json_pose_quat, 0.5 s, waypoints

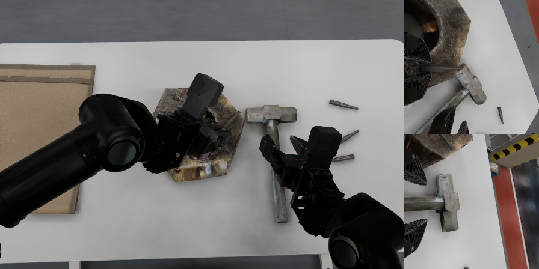R 506 -210 65, 82 8 -57, -2 -99 -16, 53. L 512 -71 98, 46 -47 -76, -63 -77 10, 13. Camera 149 -4 864, 42 -3 -91, -2 -100 2
{"right": {"position": [0.506, -0.210, 0.065], "rotation": [0.068, -0.886, 0.046, -0.457], "gripper": 0.053}, "left": {"position": [0.512, -0.071, 0.098], "rotation": [0.159, 0.888, -0.298, 0.312], "gripper": 0.013}}

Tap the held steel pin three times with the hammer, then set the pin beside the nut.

{"right": {"position": [0.511, -0.206, 0.054], "rotation": [0.010, -0.887, 0.003, -0.462], "gripper": 0.054}, "left": {"position": [0.511, -0.071, 0.086], "rotation": [0.124, 0.881, -0.335, 0.310], "gripper": 0.000}}
